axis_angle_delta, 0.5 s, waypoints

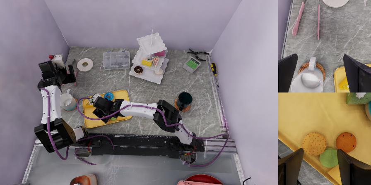R 154 188 53, 26 49 -83, 86 -51 -4, 63. L 326 423 193, 76 13 -64, 17 -99 0, 82. Camera -161 -13 972, 46 1 -89, 4 -100 1

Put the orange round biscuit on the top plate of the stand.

right position: -1.1 1.1 -0.5; rotation: -0.09 -0.67 -0.74 3.0; gripper: 6.3
left position: 0.0 0.0 0.0; rotation: -0.46 -0.24 -0.85 0.1
